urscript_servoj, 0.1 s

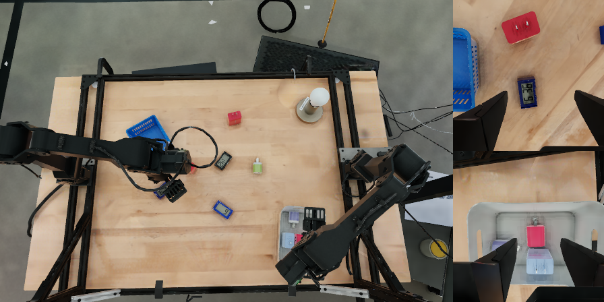R joints 44 104 81 -76 -12 -131, -222 -268 125, -1 -26 -97, -99 11 -2, 44. L joints -2 94 66 -55 3 -40, -31 151 111, -7 -12 -99, -79 -60 13, 69. Camera -185 -17 996, 26 -1 -97, -2 -100 1
servoj([0.7725, 1.8220, 1.4173, -1.3326, -0.2030, -2.2827]) # right
rq_move(115) # right
servoj([-0.0307, 1.6340, 1.1545, -0.9638, 0.0567, -0.6991]) # left
rq_move(34) # left

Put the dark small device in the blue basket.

servoj([-0.1214, 1.6995, 1.0564, -0.9092, 0.0238, -0.8555]) # left
rq_move(32) # left
